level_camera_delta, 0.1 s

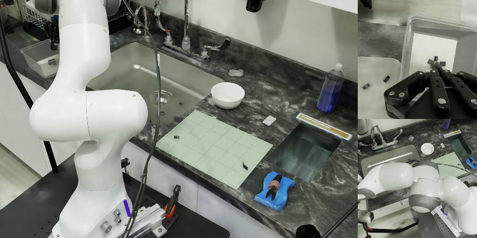R -485 736 1348, -28 95 -12, -78 -15 61, 6. Camera 830, 1 63 78, 100 -1 0

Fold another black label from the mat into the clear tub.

R489548515499504499495
